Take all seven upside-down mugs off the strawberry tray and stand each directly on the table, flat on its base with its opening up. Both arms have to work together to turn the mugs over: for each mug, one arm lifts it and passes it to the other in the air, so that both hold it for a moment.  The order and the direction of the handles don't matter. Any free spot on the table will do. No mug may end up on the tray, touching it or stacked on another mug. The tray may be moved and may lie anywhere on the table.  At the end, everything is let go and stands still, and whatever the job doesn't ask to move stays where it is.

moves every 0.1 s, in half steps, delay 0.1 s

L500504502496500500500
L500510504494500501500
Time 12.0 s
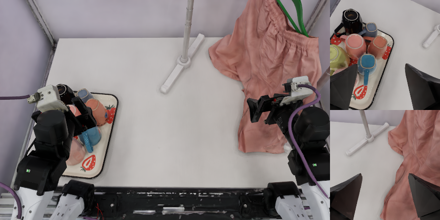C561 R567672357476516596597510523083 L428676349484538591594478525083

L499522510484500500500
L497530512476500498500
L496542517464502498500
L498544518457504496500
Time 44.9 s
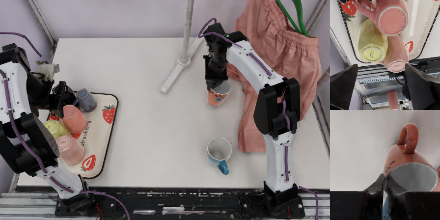C561 R536713394491597521599510497006 L398697359506599511599496488083

R514492499499500488495 L481536470476508504500
R512490499499500488495 L485540467474508503500
R512490499499500490495 L487542465474506503500
R514488499499502490495 L490544465472506501500
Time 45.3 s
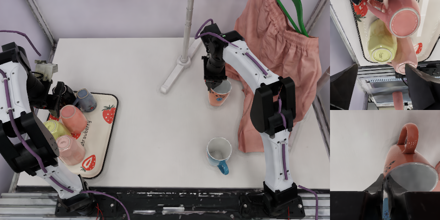C561 R536715394496598520600504497006 L394697360498599512599503487083

R514486499499502492495 L492546463472506499500
R514484497499502494495 L498544460471506495500
R512482497 L504542457473506493500
R512480497 L508540457473504491500
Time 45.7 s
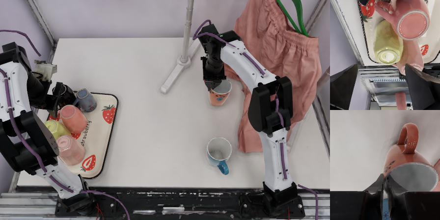C561 R537716395499598520600501497006 L392698361495599511599507486083

R510480497 L510538457473504491500
R510480497 L510536457473504489500
R510482497 L510536457473504489500
R508488497 L512532461475504488500
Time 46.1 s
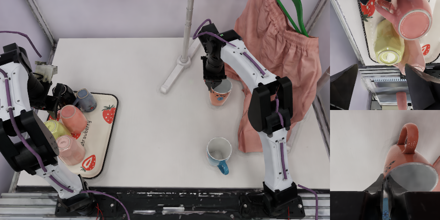C561 R537715394500598520600501497006 L392700360496600508599506485083

R508490497 L511520469481502492500
R506490499 L508506477489500495500
R504490502 L505496487
R500490502 L501496492
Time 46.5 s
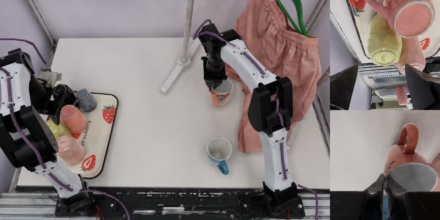C561 R537715394501598518600500497006 L393703356499600500599501483083

R500490502 L500496496
R500492502
R500492502
R498492502
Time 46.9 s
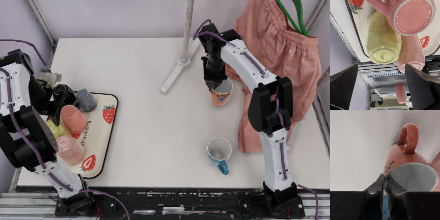C561 R537714394500598518600500497006 L393703356500600499599500483083

R500492502
R500492502
R500492502
R500494502
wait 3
